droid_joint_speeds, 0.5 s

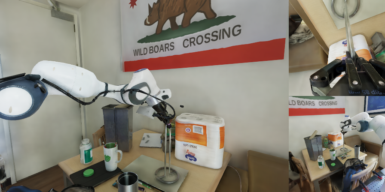R joints -12 52 -2 -52 -2 135 3, 874 -217 318, 48 -15 -86, 30 95 1, 10. Camera 218 -619 569, 75 65 -11, 66 -75 -2

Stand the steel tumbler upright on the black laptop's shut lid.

[0.00, 0.00, 0.01, 0.00, -0.01, 0.00, -0.02, 0.50]
